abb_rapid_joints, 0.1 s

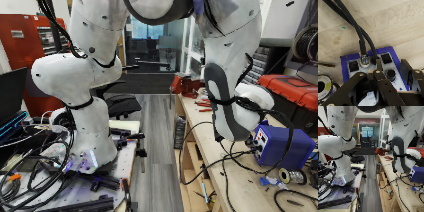R joints -41 39 36 -116 -135 172 132, 633 28 58, 60 9 -80, 20 95 25, 33. Camera 209 -477 480, 4 89 -45, 100 -4 3
MoveAbsJ [-40.5,39.1,35.8,-116.1,-135.4,172.3,132.3], vmax, fine, tool0;
g_MoveTo 33.4;

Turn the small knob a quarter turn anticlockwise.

MoveAbsJ [-40.5,39.0,35.7,-116.1,-135.4,172.1,132.3], vmax, fine, tool0;
g_MoveTo 29.7;
